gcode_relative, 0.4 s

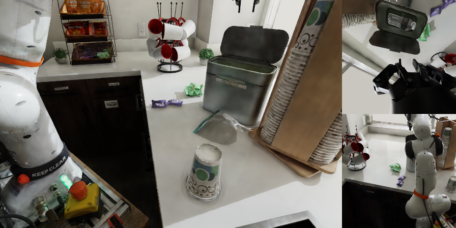R 690 -306 388, 36 -1 -93, -14 99 -6, 45. Camera -64 -502 407, 68 48 -55, 58 -81 0

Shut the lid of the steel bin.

G91 G1 X18.9 Y-1.8 Z-28.5 A2.8 B-2.6 C-6.5 S45.0
